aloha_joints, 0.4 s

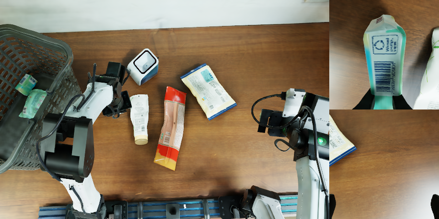R joints -20 56 54 -54 -3 -9, 245 -325 214, 54 -13 -83, -16 -99 4, 97. L joints -12 111 72 -46 -2 -27, 360 188 45, 9 2 -100, 27 -96 0, 15. Camera 15 30 919, 36 -2 -93, -5 -100 0
[-0.205, 1.932, 1.265, -0.807, -0.041, -0.467, 0.15, -0.349, 0.984, 0.937, -0.950, -0.057, -0.164, 1.00]

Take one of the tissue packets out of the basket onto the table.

[-0.204, 1.939, 1.244, -0.797, -0.049, -0.476, 0.44, -0.349, 0.984, 0.937, -0.950, -0.057, -0.164, 1.00]
